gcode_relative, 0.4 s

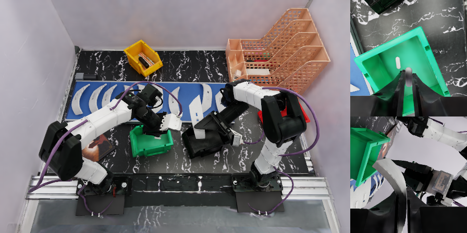R 175 -67 177, -54 78 -30, -45 3 89, 4. L 179 86 117, -11 -51 -85, -97 22 -1, 8. Camera -203 36 946, 49 -2 -87, -2 -100 1

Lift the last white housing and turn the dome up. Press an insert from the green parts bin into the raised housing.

T1 G91 G1 X0.8 Y0.0 Z-0.4 A0.1 B0.1 C0.0 S0.0
T2 G91 G1 X-9.1 Y-14.2 Z20.1 A0.8 B-0.6 C-7.3 S0.0
